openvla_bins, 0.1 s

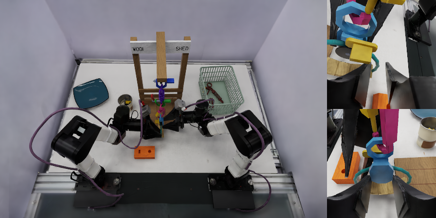R 6 65 935, -100 7 6, -2 -83 55, 33. L -20 112 921, 99 7 12, 7 52 -85, 23. Camera 956, 1 -51 -86

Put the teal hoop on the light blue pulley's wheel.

128 128 128 128 128 128 0 123 127 127 121 128 127 76
